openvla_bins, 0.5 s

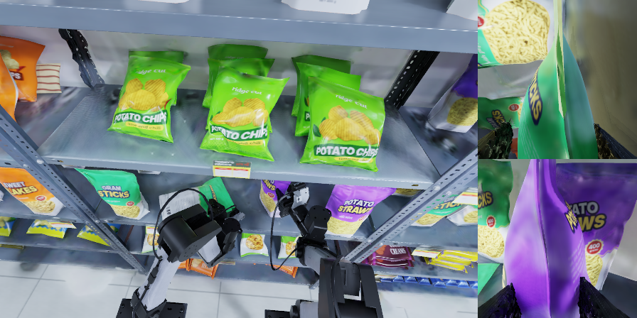R 153 103 805, -40 -68 61, 92 -30 27, 39. L -109 190 916, -36 -60 71, -7 78 62, 55. Camera 865, 3 -66 -75

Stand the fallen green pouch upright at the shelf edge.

128 128 128 128 128 128 0 128 127 127 129 129 127 0
